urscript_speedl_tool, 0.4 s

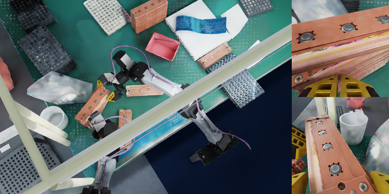R -194 1189 387, -78 32 -53, -56 3 83, 70. L -233 1230 272, -55 42 72, 80 1 60, 0. Camera 1349, 0 96 29, 100 0 0

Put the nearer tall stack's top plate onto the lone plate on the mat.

speedl(in_tool([-0.028, -0.036, -0.105, -0.29, -0.02, 0.13]), a=5) # right
rq_move(141) # right
speedl(in_tool([0.000, 0.000, -0.001, 0.00, 0.00, 0.00]), a=5) # left
rq_move(255) # left
